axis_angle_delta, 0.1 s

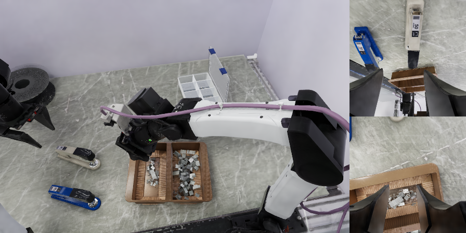R 237 35 120, 27 64 -72, 93 -36 4, 40. L 317 293 144, -6 -16 -98, 88 -47 2, 59. Camera -137 -12 711, 62 -11 -77, -18 -98 0

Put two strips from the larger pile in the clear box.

right position: -3.4 -6.9 -0.4; rotation: -0.53 0.29 0.80 13.4; gripper: 2.8
left position: -0.2 0.0 -0.4; rotation: 0.02 0.71 -0.70 2.0; gripper: 6.0
